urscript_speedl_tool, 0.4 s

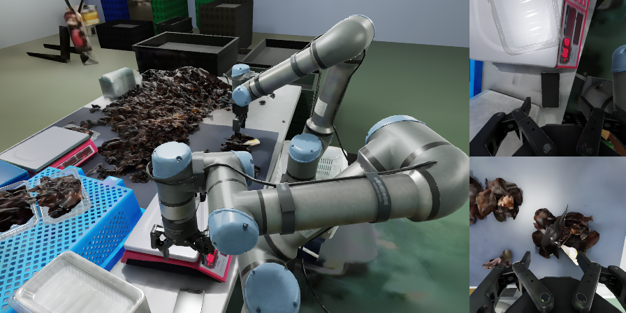R 29 700 1229, 0 100 0, 32 0 95, 87. L -119 621 455, 0 100 0, 99 0 -10, 87. Camera 800, 0 56 83, 100 0 0

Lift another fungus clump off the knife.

speedl(in_tool([0.047, 0.013, 0.103, 0.00, 0.00, 0.26]), a=5) # right
rq_move(0) # right
speedl(in_tool([0.000, 0.000, 0.000, 0.00, 0.00, 0.00]), a=5) # left
rq_move(0) # left
